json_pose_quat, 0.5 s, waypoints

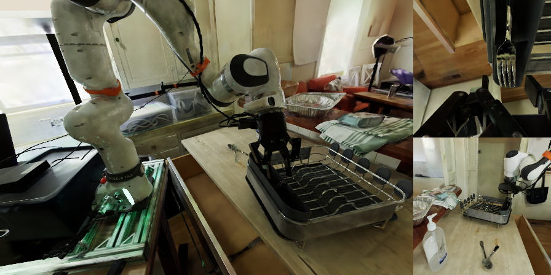R 489 -200 205, -4 -51 -86, 100 -5 -2, 48. Camera 286 -556 514, 5 90 -43, 99 -10 -11
{"arm": {"position": [0.489, -0.200, 0.205], "rotation": [0.177, 0.697, 0.667, -0.197], "gripper": 0.048}}

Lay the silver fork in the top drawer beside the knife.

{"arm": {"position": [0.491, -0.208, 0.181], "rotation": [0.178, 0.698, 0.669, -0.184]}}
